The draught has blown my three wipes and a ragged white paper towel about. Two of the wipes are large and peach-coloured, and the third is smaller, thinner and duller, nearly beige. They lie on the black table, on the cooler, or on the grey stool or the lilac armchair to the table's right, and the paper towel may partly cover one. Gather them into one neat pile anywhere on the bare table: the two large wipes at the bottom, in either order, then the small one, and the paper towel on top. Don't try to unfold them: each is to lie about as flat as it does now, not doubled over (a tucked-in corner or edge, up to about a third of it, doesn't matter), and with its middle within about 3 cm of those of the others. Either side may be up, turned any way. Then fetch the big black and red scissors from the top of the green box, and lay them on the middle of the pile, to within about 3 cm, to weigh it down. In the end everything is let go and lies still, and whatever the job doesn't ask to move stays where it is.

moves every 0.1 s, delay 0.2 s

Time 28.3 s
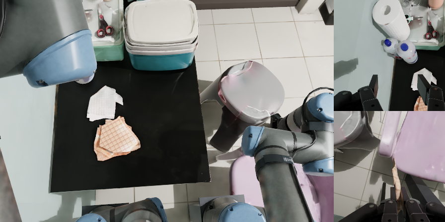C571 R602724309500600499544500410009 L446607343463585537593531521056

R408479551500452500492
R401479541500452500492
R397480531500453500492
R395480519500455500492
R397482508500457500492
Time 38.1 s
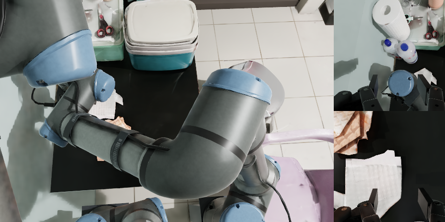C571 R438727340500600500400500505056 L446607343463585537593531521056

R498516501
R499510500
R499509500
R499509500
R498512500
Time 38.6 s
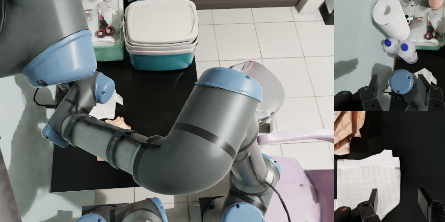C571 R437733341500600500400500505056 L446607343463585537593531521056

R498511500
R498510500
R499509500
R499507499
R500507499
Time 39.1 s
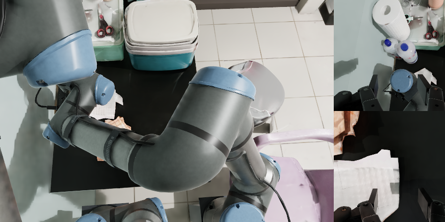C571 R436737341500600500400500505056 L446607343463585537593531521056

R500506499
R500507499
R500506499
R500506499
R500505499
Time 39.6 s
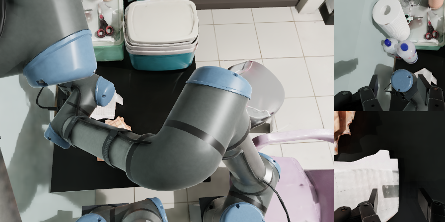C571 R436740341500600500400500505056 L446607343463585537593531521056

R501505499
R501504499
R501503499500500500460
R500502499500500500460
R500501499500500499460
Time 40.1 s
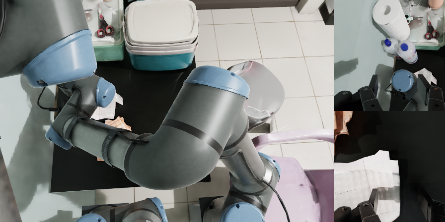C571 R436741341500600500400500505056 L446607343463585537593531521056

R500501499500500499461
R501502499500500499476
R502503499500500500485
R502502499500500500492
R501502499500500500492
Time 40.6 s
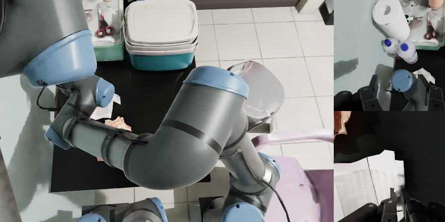C571 R435741341500600500400500505009 L446607343463585537593531521056

R501496499499500499492
R501491499
R501492499
R500494500
R500498500
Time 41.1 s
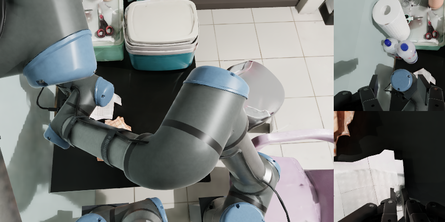C571 R436740341501600499400501505009 L446607343463585537593531521056

R500498500
hold
hold
hold
hold
R509490503501499500492
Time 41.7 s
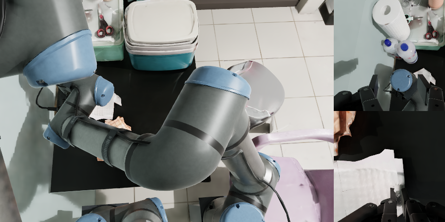C571 R436740341501600499400501505009 L446607343463585537593531521056

R531465511501495500492
R563435518500491500492
R588416518500488500492
R598415510500488500492
R589428502500489500492
R562453498500493500492
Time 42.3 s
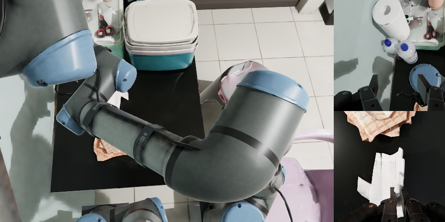C571 R459716347500600500400500494009 L446607343463585537593531521056

R529479498500496500492
R507496499
hold
hold
hold
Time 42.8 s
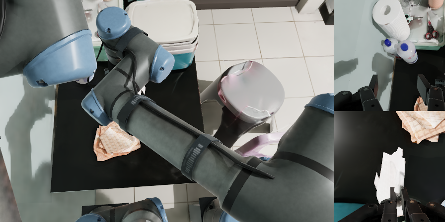C571 R479700347500600500401500485009 L446607343463585537593531521056

hold
hold
hold
R505498492500497500492
R517493470500487500492
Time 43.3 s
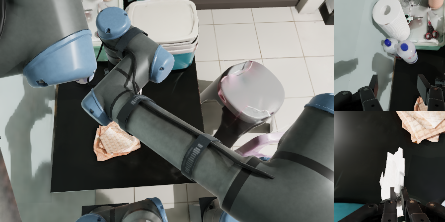C571 R479700347500600500401500485009 L446607343463585537593531521056

R533489445500475500492
R544490431500468501492
R545496435500469501492
R533501454500477500492
R515501479500489500492
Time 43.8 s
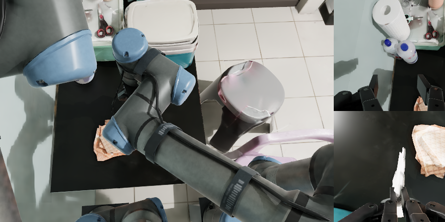C571 R492698328500600500410500457009 L446607343463585537593531521056

R504500495
hold
hold
hold
hold
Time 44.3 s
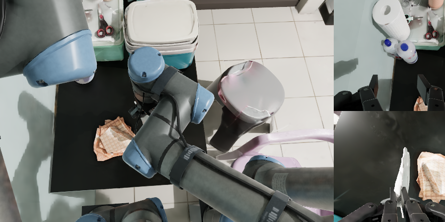C571 R498698320500600500417500444009 L446607343463585537593531521056

hold
hold
R485508497
R449529487
R408555468
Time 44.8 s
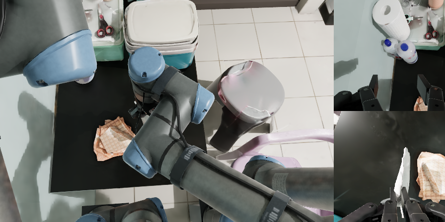C571 R498698320500600500417500444009 L446607343463585537593531521056

R388574447
R399574436
R432556447
R470527472
R493508492
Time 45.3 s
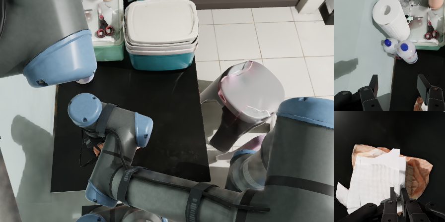C571 R459724301500600500417500444009 L446607343463585537593531521056

hold
hold
hold
hold
R499500499500500500540
